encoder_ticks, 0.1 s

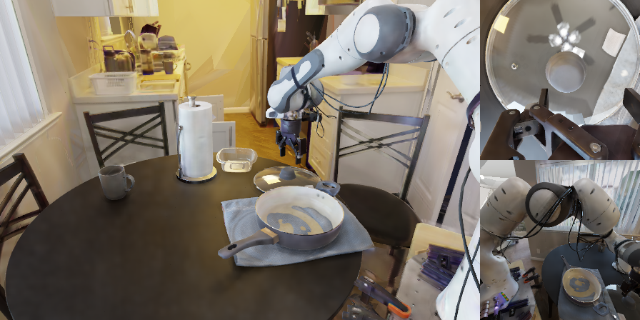R joints -37 52 2 -79 -5 129 -97, 591 -421 110, -4 -2 -100, -92 40 3, 85. Camera 135 564 600, 52 -75 -42, -82 -57 -1
1631,2637,2074,1149,1990,3516,943,85

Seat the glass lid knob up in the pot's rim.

1616,2653,2086,1196,2014,3497,941,86
